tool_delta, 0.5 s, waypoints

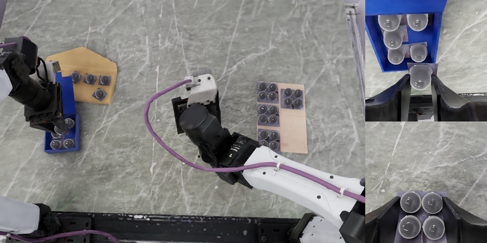R 30 712 284, -23 48 84, 96 0 26, 50. L -306 750 246, 12 99 1, 98 -12 14, 23. Camera 833, 1 94 33, 100 -1 0

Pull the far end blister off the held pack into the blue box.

R479596482485496507495 L506499516498506503493
